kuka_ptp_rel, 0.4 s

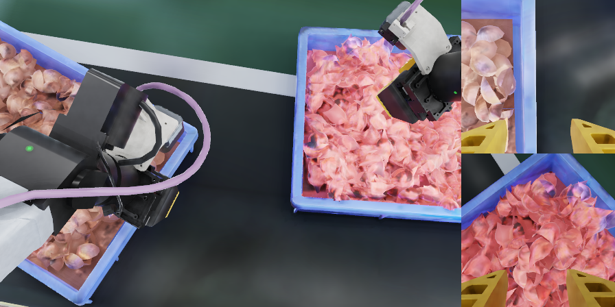R joints -1 115 101 -56 -29 -53, 457 -157 144, 30 48 -82, 85 -53 -1, 39. L joints -16 74 56 -52 6 3, 265 138 124, 29 -19 -94, -35 -93 8, 42. Camera 57 -9 800, 37 7 -93, 18 -98 0

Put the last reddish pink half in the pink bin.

R: PTP_REL {A1 0.05, A2 0.10, A3 -0.25, A4 0.38, A5 0.13, A6 -0.04}
R: GRIP(38.7)
L: PTP_REL {A1 0.16, A2 0.17, A3 -0.03, A4 0.04, A5 0.43, A6 0.38}
L: GRIP(42.4)
